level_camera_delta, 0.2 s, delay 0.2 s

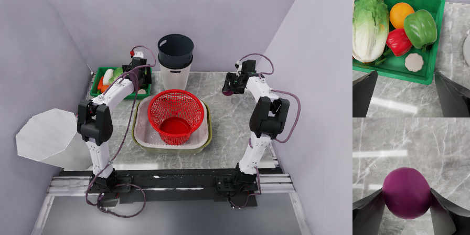R 327 744 638, -16 79 60, 98 21 -1, 64. L -204 678 657, -23 55 81, 97 11 20, 89. Camera 864, 2 86 51, 100 -2 0

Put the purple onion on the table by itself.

R550545494501499479460 L506521535506495500501
